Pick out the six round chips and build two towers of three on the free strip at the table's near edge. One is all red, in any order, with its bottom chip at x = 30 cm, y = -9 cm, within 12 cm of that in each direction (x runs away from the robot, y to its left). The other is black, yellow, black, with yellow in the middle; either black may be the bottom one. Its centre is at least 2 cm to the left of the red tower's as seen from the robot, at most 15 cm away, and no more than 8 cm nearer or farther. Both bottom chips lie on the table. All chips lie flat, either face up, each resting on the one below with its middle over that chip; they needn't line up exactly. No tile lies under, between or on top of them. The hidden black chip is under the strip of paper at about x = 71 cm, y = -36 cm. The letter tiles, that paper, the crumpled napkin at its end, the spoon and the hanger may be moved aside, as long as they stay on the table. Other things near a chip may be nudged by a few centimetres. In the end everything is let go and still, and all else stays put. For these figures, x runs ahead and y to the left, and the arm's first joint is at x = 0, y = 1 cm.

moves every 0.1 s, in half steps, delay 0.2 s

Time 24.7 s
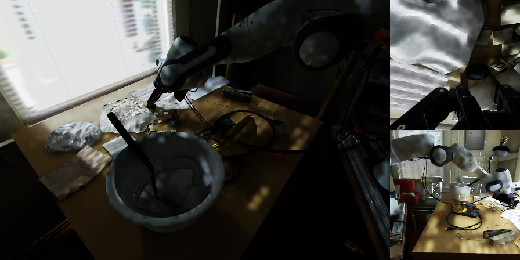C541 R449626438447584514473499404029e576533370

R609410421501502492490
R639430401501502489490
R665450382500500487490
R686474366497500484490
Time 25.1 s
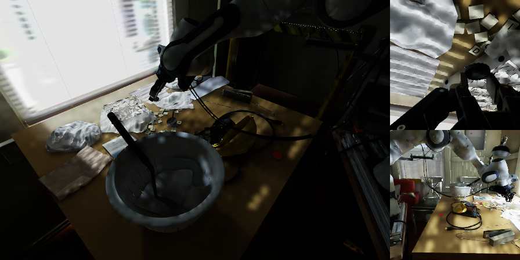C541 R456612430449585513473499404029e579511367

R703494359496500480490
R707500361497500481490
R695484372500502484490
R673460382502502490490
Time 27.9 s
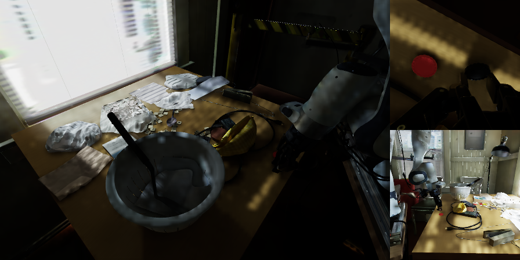C541 R565630350478597507476501403029e602468341

R444496508501506510490
R461498507501504507490
R481502503
R494502500
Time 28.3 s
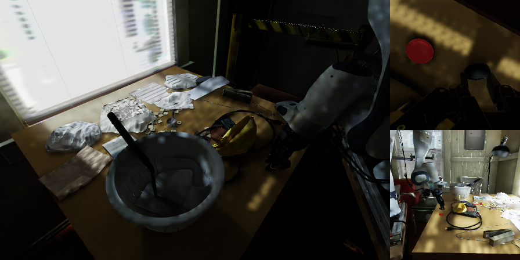C541 R559629351474596507473500404029e601469341

hold
R503498497
R503496497
R502496499
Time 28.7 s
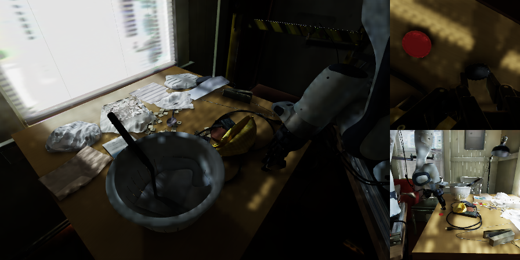C541 R557630352473596508473500404029e600470342

R502496499
R503496500
R503496500
R504496502
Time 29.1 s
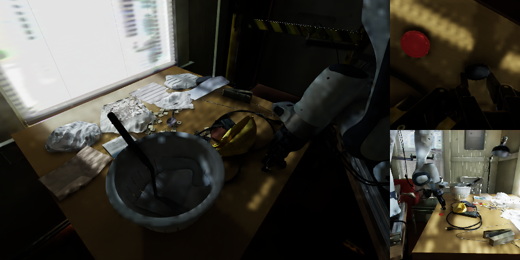C541 R557630351473596508473500404029e599470342

R504496502
R503496503500500500517
R503496503500500500517
R503476503500500500517
R503456503500500500509
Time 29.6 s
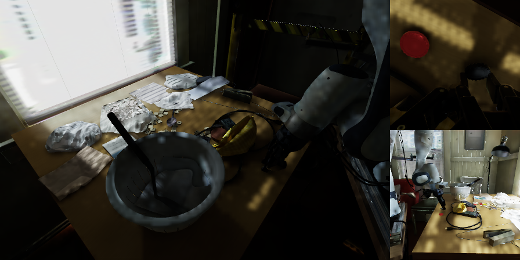C541 R557630351473596508473500404033e600470341

R494424505497510497500
R488396508495518494500
R459370516486526496500
R463392505486518496500
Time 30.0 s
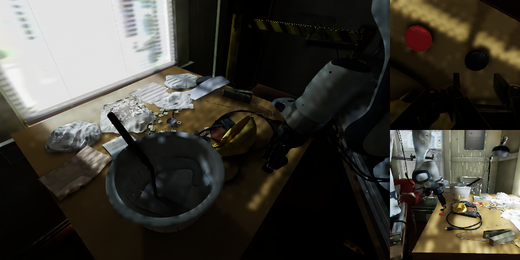C541 R556625352474596508470500405046e606466340

R473424502490508495500
R494464505500506494500
R477452519501518489500e557488509
R435464547500536484500e502500514
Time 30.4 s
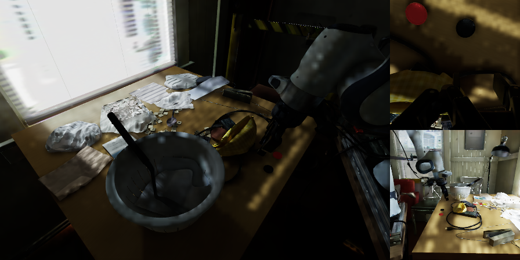C541 R550610352475597505462495408046e625457335

R386466573496550483500
R348484587493552482500
R331512588490550482500
R324538583489550481500
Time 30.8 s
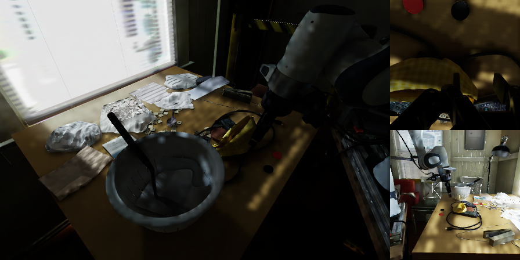C541 R542603357480598507446495416046e628457336

R320556581488552479500
R316562577488548479500
R311560574489546481500e320616529
R308558561489546481500e326632524
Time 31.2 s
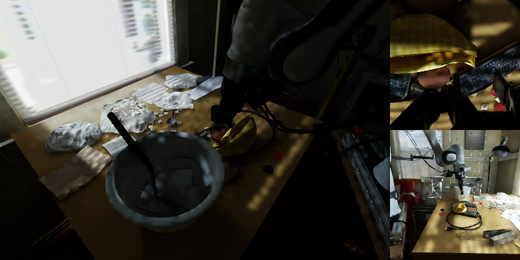C541 R519602368488599506425494434046e613463339

R306558552489546481500
R327582537493534482500
R350606530496524485500
R390620525498512488500
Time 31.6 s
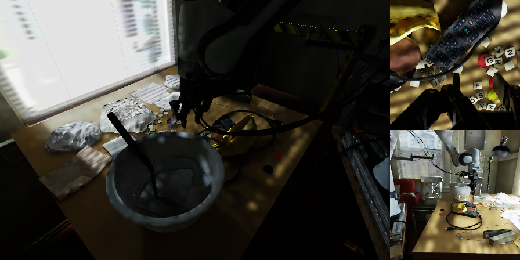C541 R494605375495600501412496453046e592476343

R419624522499506490500
R447602518499504493500
R463578515500502494500
R478548514
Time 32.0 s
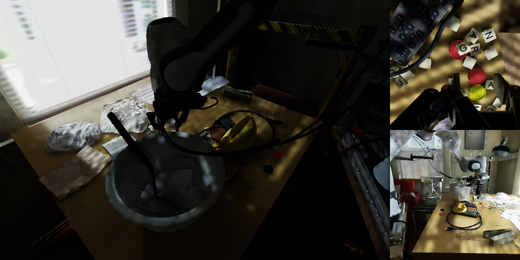C541 R478618377498600500409498459046e579492345

R488528513
R493518514
R499516511
R502518512498502494500
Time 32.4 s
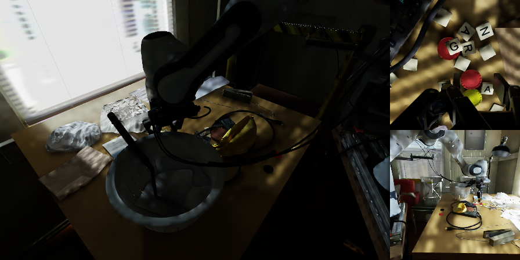C541 R474624377498600501409499460046e575499345

R503520510498502494500
R502518512
R501514510
R499508508
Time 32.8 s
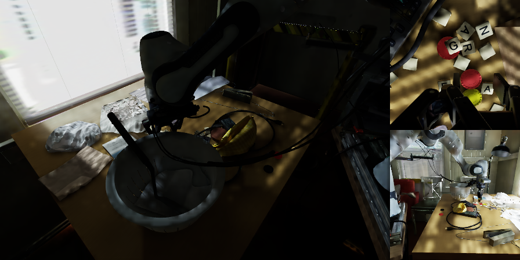C541 R474625377500600500408500460046e574500345

R498502504
hold
R500496497
R502496496
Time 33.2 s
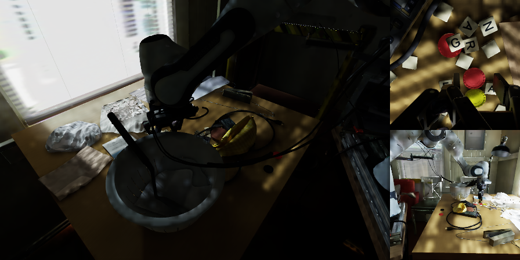C541 R474627379501600500408501461046e573502346

R503498495
R503498495
R505498496
R505498496
R505498496
R503498497
R503498497
R504498499
R504498499
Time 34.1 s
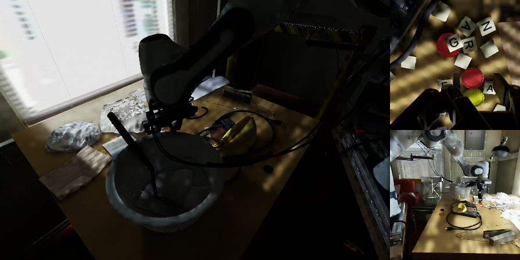C541 R474627378500600500408500461046e573502346

R504498499
R503496500
R503496500
hold
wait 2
